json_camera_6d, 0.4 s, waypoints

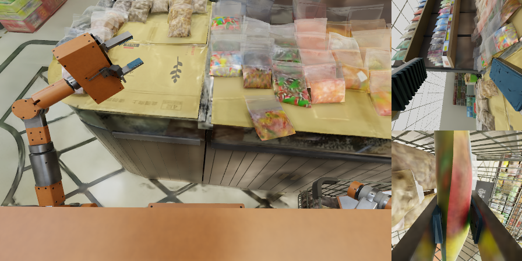R 640 274 642, 76 40 52, 65 -37 -67, 20. L -171 -216 503, 78 -58 24, 8 47 88, 73. Base. Camera 575, 0 -53 -85
{"right": {"position": [0.640, 0.274, 0.642], "rotation": [0.080, -0.838, 0.540, 0.651, -0.367, -0.665], "gripper": 0.020}, "left": {"position": [-0.171, -0.216, 0.503], "rotation": [0.618, 0.669, -0.412, 0.080, 0.468, 0.880], "gripper": 0.073}, "base": [0.000, 0.000, 0.000]}

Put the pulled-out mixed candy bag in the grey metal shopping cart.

{"right": {"position": [0.681, 0.305, 0.682], "rotation": [0.200, -0.867, 0.457, 0.694, -0.204, -0.690], "gripper": 0.000}, "left": {"position": [-0.171, -0.216, 0.503], "rotation": [0.618, 0.669, -0.412, 0.080, 0.468, 0.880], "gripper": 0.072}, "base": [0.000, 0.000, 0.000]}
